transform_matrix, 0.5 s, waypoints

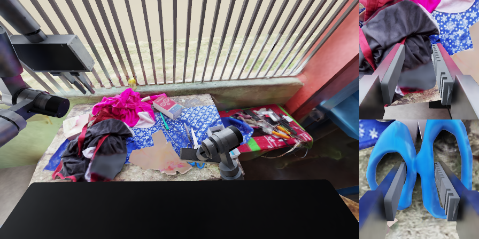R 365 -83 14, 26 -2 -97, -10 -100 -1, 24. L 501 331 337, 15 0 -99, 0 -100 0, 23. Base. Head 0 52. Camera 145 0 611, 62 0 -78, -1 -100 0
right matrix: 0.961 -0.097 0.259 0.365 -0.096 -0.995 -0.017 -0.083 0.259 -0.009 -0.966 0.014; gripper: 0.024
left matrix: 0.989 0.001 0.149 0.501 0.001 -1.000 0.002 0.331 0.149 -0.002 -0.989 0.337; gripper: 0.023
base: 0.000 0.000 0.000
head: 0.000 0.900

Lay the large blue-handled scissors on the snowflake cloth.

right matrix: 0.962 -0.095 0.256 0.369 -0.092 -0.995 -0.023 -0.085 0.257 -0.002 -0.966 0.027; gripper: 0.000
left matrix: 0.989 0.000 0.149 0.501 0.000 -1.000 0.003 0.331 0.149 -0.003 -0.989 0.337; gripper: 0.022
